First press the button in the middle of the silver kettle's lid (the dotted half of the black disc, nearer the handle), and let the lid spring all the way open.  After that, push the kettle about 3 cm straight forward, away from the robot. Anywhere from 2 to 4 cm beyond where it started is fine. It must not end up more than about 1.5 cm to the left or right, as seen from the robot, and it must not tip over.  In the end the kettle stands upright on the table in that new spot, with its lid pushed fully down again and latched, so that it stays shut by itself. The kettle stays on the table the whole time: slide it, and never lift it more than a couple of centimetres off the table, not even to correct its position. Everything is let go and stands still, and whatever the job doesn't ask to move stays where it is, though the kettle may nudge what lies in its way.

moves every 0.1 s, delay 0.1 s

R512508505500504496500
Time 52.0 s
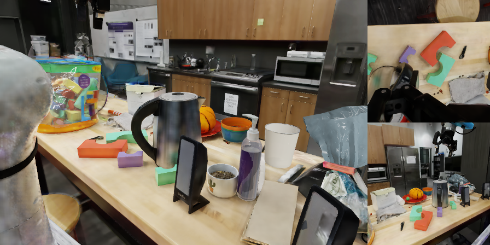C519 R439491412479597515433475570088e406440293

R524516511501507492500
R526517511500508491500
R531523512500510489500
R535524514500512488500
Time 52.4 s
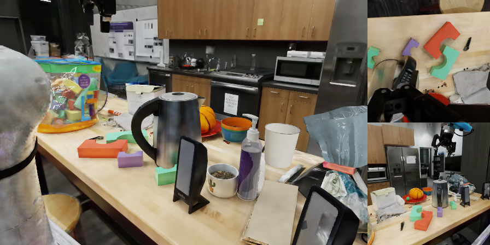C519 R444494415485598517435478573088e405439294

R538525514500513487500
R541527515500513486500
R542528515500513486500
R541527515500513486500
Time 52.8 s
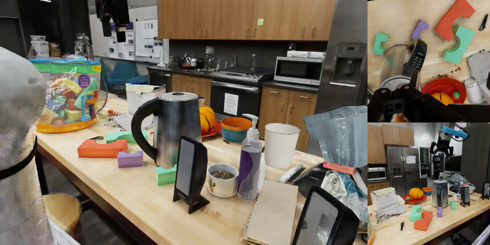C519 R454500420499598518441485580088e404438299

R541527515500513486500
R542527515500514486500
R541526514500513486500
R541526514500513486500
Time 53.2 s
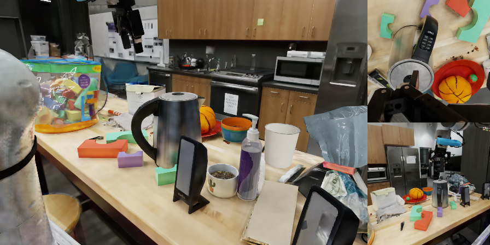C519 R466508425514597518450491586088e403436306

R539524514500513487500
R535522512501512488500
R530518511501510490500
R525515508501508492500
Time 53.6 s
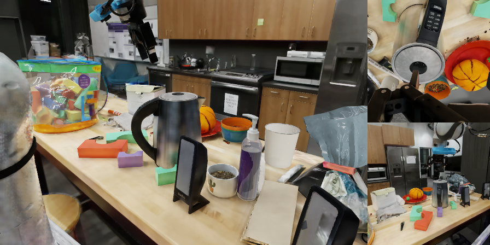C519 R476515430528595516459496591088e403434314

R520512506500507493500
R517509505500506494500
R514507504500505494500
R513506503500504495500
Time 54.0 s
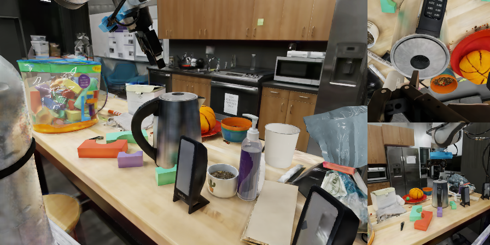C519 R481519432534593515464498593088e404433319

R512505503500504495500
R512505503500504496500
R512505503500504496500
R510503503501503497500
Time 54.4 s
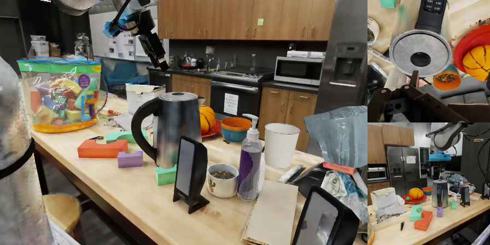C519 R484520433537592514467500594088e404433322

R508501502501502497500
R506500501
R504499500
R504499500
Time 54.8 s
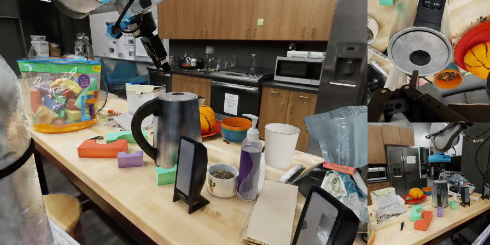C519 R485521434539591514468499595088e405433323

R504499499
R503499499
R502499499
hold
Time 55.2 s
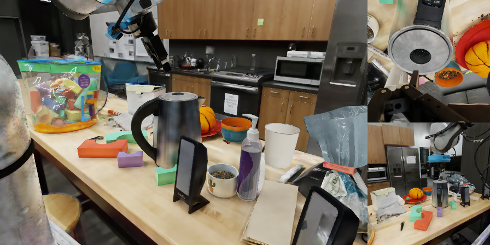C519 R486521434540591514469500595088e404433324

hold
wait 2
R507508502500504500500
R514517505500509500500
R519525508499512500500
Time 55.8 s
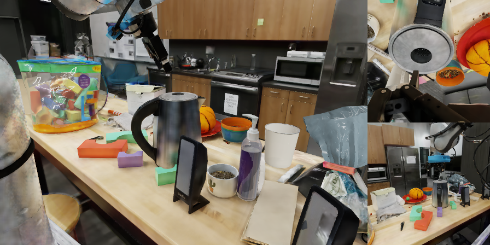C519 R487521433541590513471500596088e405433325

R522531512499513502500
R517530513500509503500
R513527514501505503500
R507523511501502503500
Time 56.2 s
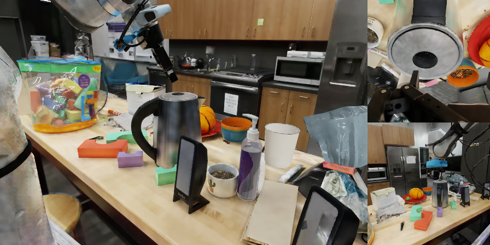C519 R492529434544590507482501598088e408432331

R503519509
R500516507
R499514506
R499513505
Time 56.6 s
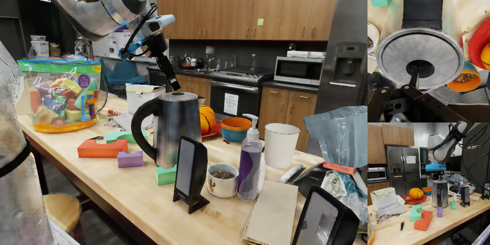C519 R494535435543590507483500599088e413431335

R498514503
R498515502
R497516501
R496516501
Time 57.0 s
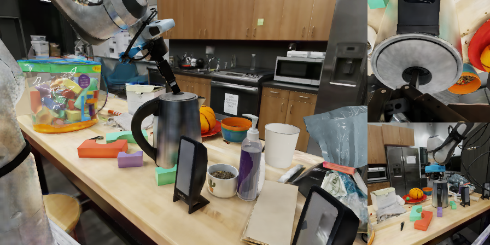C519 R494537436543590507483500599088e415431336

R495519500
R494504500
R494488500500500503500
R483474495500500503500
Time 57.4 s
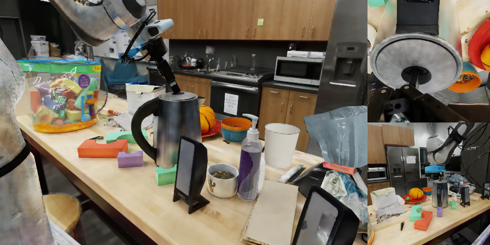C519 R494537436544589507483500599089e414431336

R472462489500500504500
R463459483499500503500
R459458479
R468469482
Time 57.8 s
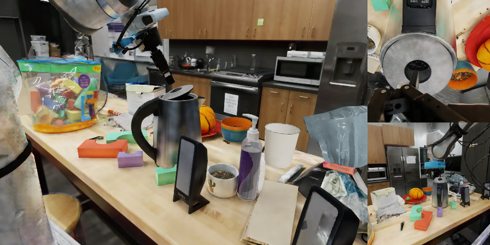C519 R488529435543590507484500599089e408432331

R478482485
R488494488499499503500
R493502490499499504500
R494504492499498504500
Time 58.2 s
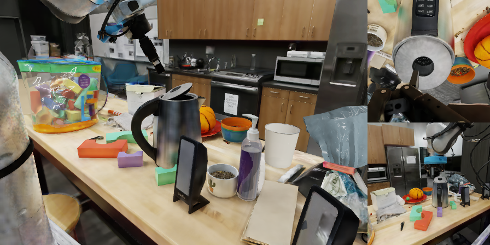C519 R483522433545589507485500599089e401434325

R495502495499498503500
R495500497
R496498499
R497498500
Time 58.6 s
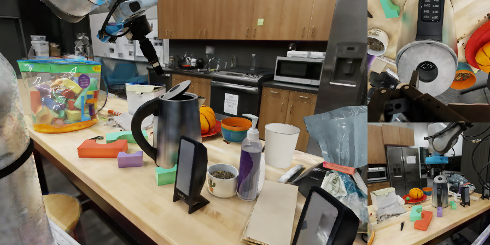C519 R482523431542591507483500599089e402434324

hold
hold
hold
hold
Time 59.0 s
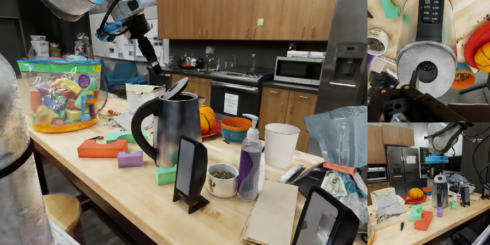C519 R481522431542591507483500599089e401434324

hold
hold
hold
hold
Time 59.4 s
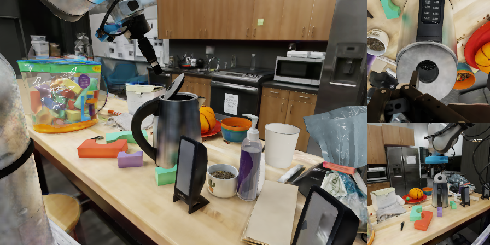C519 R481522431542591507483500599089e401434324

hold
R495510491
R489520482
R486523479
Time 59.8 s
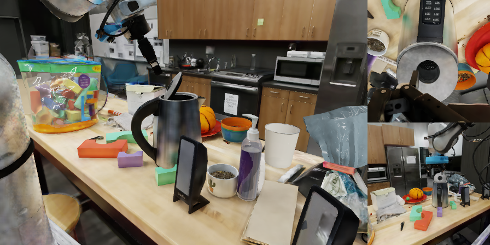C519 R481524430541591506483501599089e401434323

R486530479
R488534481
R491535483503501499500
R496540490503501499500
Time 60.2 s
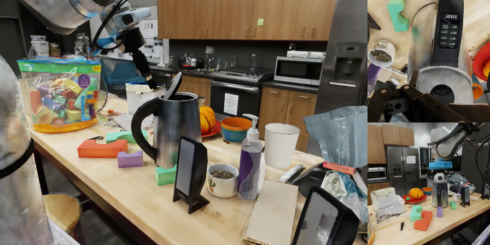C519 R478533424541591505482502598089e399435321

R500543497503501499500
R503540502503501499500
R508537505
R512533508
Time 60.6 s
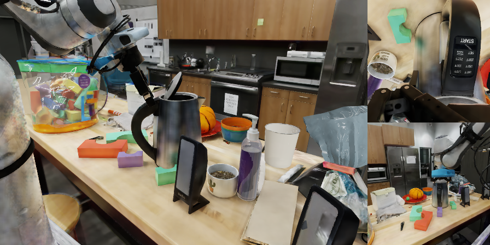C519 R477544420541591506483501599089e399435323

R516524511
R517518514
R515511518
R512506522
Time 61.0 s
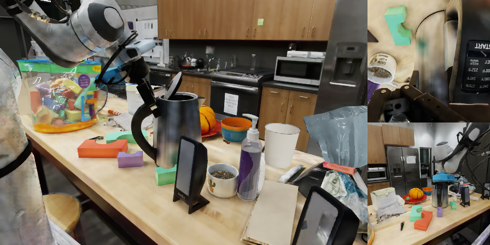C519 R481551420542591506484501599089e402433329

R510502524
R510501523
R510501522
R509501522
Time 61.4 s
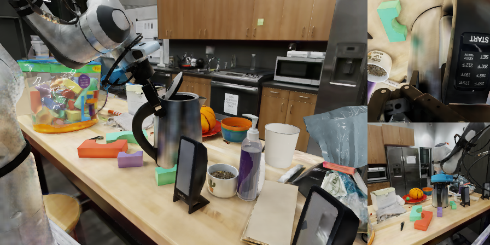C519 R484551423542591506484501599089e405433333

R508502522
R508501523
R507501522
R505501520
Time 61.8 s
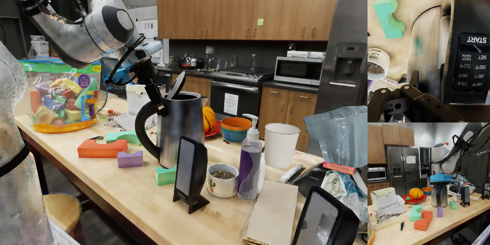C519 R486552425542590505484502599089e408432336

R503501518
R502501517
R502501516
R501501516
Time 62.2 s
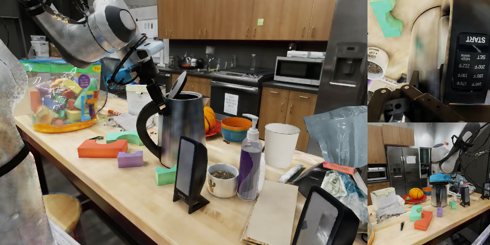C519 R486552426542590505484502599089e409432336

R501501515
R500501513
R499501511
R499501509
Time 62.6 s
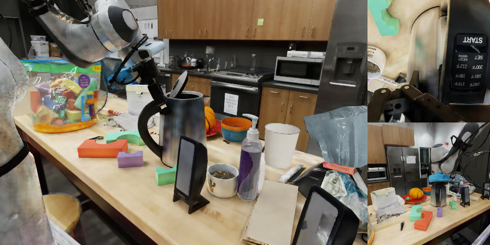C519 R487552427542591506484501599089e411432337

R499500507
R499500506
R499500504
R499500504
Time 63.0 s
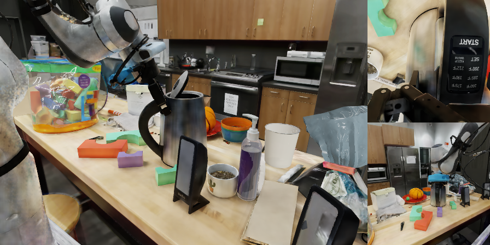C519 R487552429542591506484500599089e412432338

R491490502
R482480500
R481460499
R483442494
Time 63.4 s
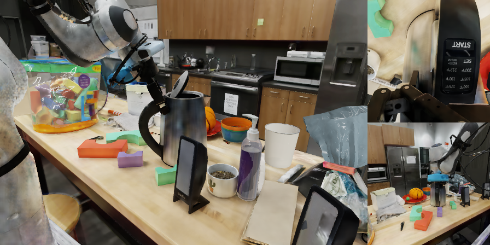C519 R485550431541591508483499599089e411432337

R495430497
R504426503
R512440511
R517457517
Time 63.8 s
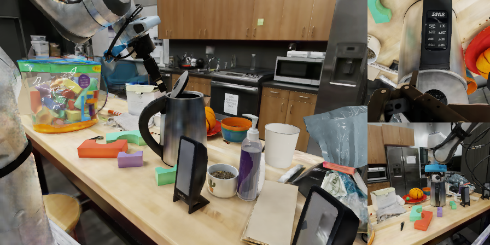C519 R485532434543590509484498599089e406432331

R517474517497500503500
R521491513497500503500
R525501511496499503500
R526511506496499503500
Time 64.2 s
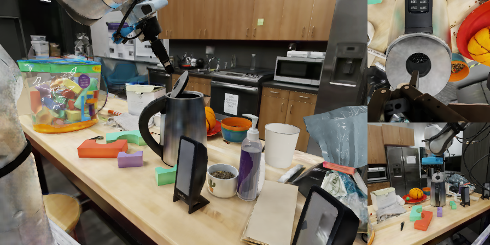C519 R491523441544589510484497599089e409432333

R527516503496499502500
R526518502497499502500
R524518502
R523519501
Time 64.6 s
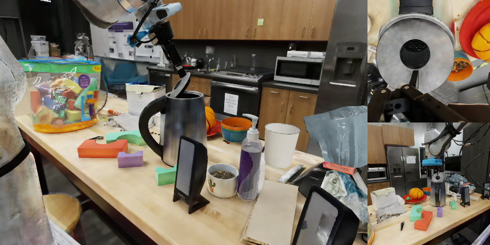C519 R499527443542590508483499599089e418431338

R522519501
R521521501
R520522501
R514523500
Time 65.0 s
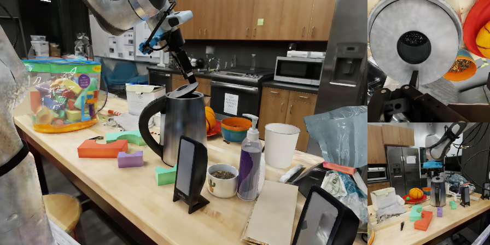C519 R507532444542590508483499599089e426431342

R508524499
R500523497
R495523495
R492521494
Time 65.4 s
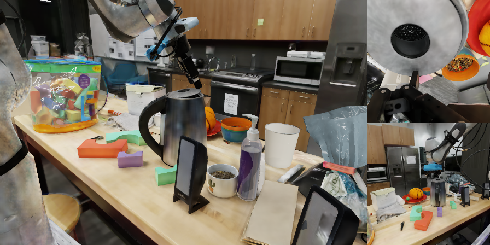C519 R511536445543590508483499598089e432431344

R490521494
R489520493
R488520493
R487520492
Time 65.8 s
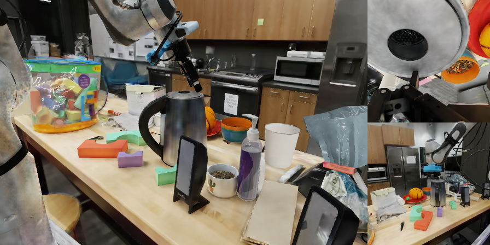C519 R511538445543590508482499598089e434431344

R487520491
R486522491
R485524490
R484526490499501503500
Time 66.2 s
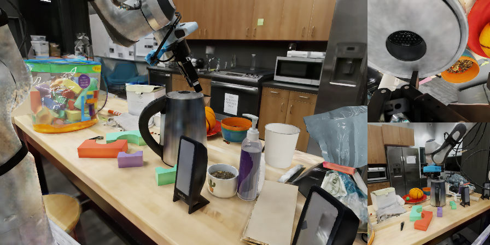C519 R511538446544589508482500598089e434431344

R483528490499501503500
R483528490499501504500
R483528489499501504500
R483528489499501505500
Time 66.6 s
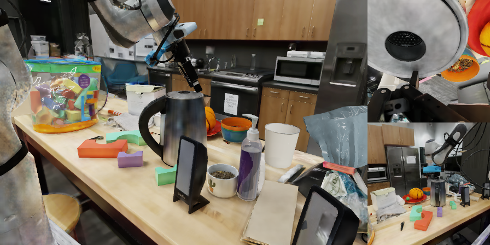C519 R511538446545589508482500598089e434431344

R483528489499501505500
R483528489499501505500
R483528489499501505500
R483528489499501505500
R483528489499501505500
R486511490499501505500
R490495490499501505500
R486474490499501505500
R484453489498501503500
R470440485
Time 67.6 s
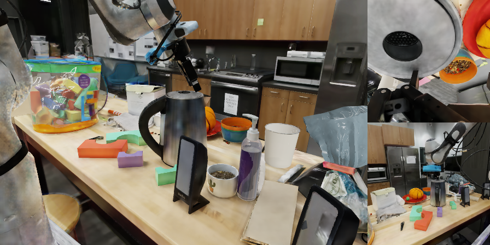C519 R510536447542590509483497599089e432431344

R454435481497500499500
R445443478497500499500
R445451476497500499500
R461468475497500499500
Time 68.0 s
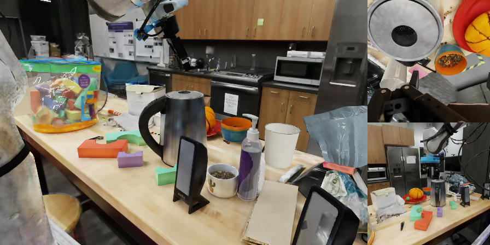C519 R500520447542590509483497599089e421431339

R477484476
R488496478497500502500
R493503480497500503500
R493504482498500503500
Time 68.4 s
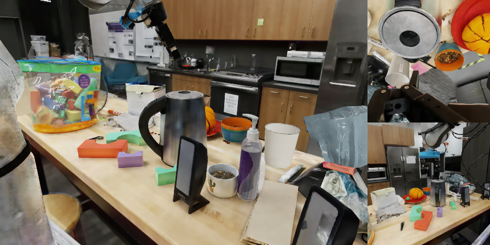C519 R494513446544589509483498599089e413431335

R492504484498500503500
R492502486
R493499489
R495497493
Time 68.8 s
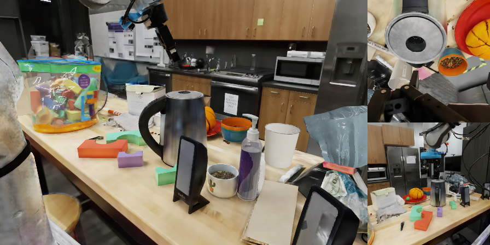C519 R493515443541591507484499599089e412431334

R498497496
hold
hold
R502502502
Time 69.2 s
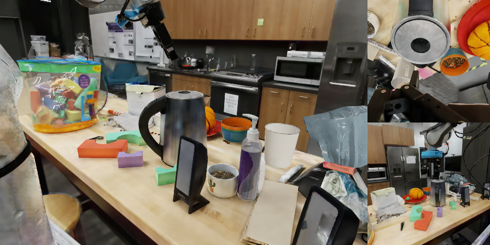C519 R492513441542591507484500599089e409432333

R501502503
R501502503
R501502503
R501502503
R501502503
R501501503
R501500503
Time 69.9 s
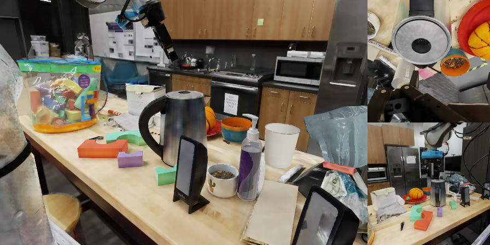C519 R492514441542591507484500599089e409432333

R501499503
R501498503
R501498503
R501498503
R501499503
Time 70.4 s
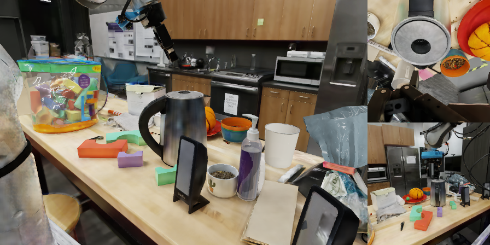C519 R492514441541591507484500599089e410431333

R501499502
hold
hold
hold
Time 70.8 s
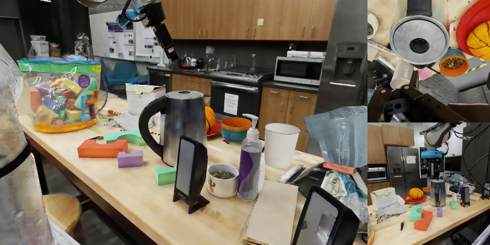C519 R492514442541591507483500599089e410431333

hold
hold
hold
hold
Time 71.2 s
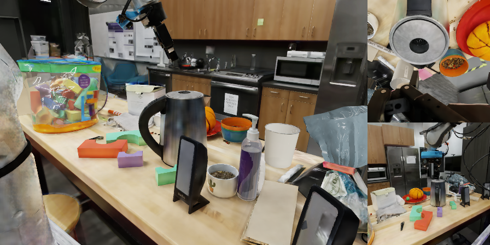C519 R492514442541591507483500599089e410431333

hold
hold
hold
hold
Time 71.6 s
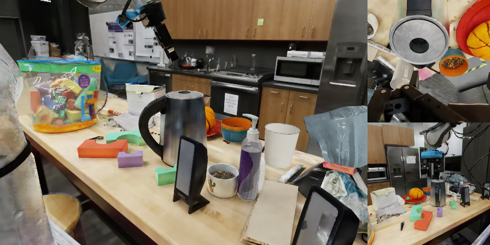C519 R492514442541591507484500599089e410431333

hold
hold
hold
hold
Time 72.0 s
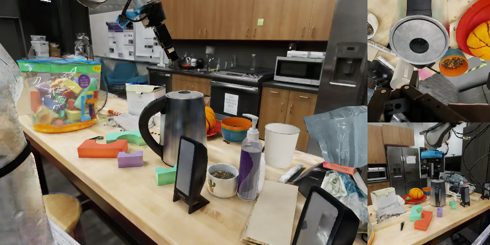C519 R492514442541591507483500599089e410431333

done
